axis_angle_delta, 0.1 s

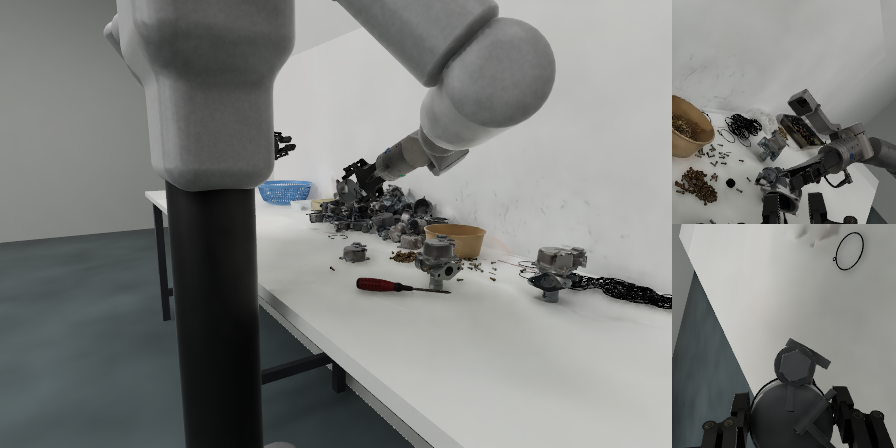R 330 121 164, 2 92 -38, 41 -36 -84, 53. L 281 353 259, 59 -80 6, -57 -37 73, 19. Camera -156 -636 259, 49 85 -19, 86 -50 0

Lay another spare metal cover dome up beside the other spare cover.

right position: -0.1 -1.1 -1.1; rotation: -0.70 -0.64 0.31 8.2; gripper: 3.6
left position: 0.0 0.0 0.0; gripper: 2.0
